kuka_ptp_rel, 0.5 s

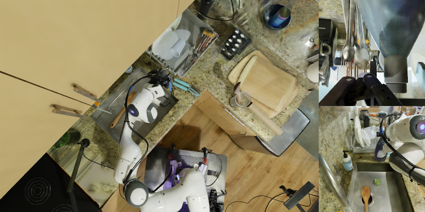R joints -74 -73 92 -120 45 158 35, 651 245 415, 79 -37 -49, 43 90 0, 55. Camera 299 228 1504, 13 2 -99, 12 -99 -1

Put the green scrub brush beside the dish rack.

PTP_REL {A1 9.50, A2 -0.49, A3 -4.68, A4 -3.66, A5 -1.87, A6 -7.49, A7 1.85}
GRIP(55.8)
